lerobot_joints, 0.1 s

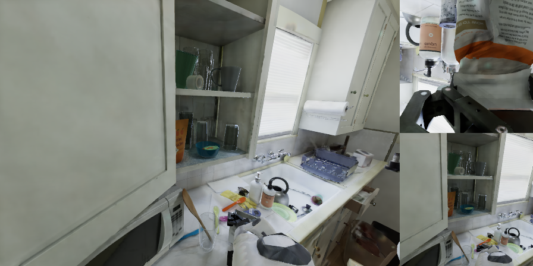R joints -67 -68 104 -150 -6 152 107, 466 -8 156, 40 -85 -34, 90 44 -4, 80. Camera 299 494 646, 65 -71 -27, -73 -68 5
{"j1.pos": -67.3, "j2.pos": -68.0, "j3.pos": 103.8, "j4.pos": -150.4, "j5.pos": -5.7, "j6.pos": 152.4, "j7.pos": 106.6, "grip.pos": 91}

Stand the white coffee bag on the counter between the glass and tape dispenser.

{"j1.pos": -68.2, "j2.pos": -68.5, "j3.pos": 105.3, "j4.pos": -149.8, "j5.pos": -5.3, "j6.pos": 152.6, "j7.pos": 107.4, "grip.pos": 45}
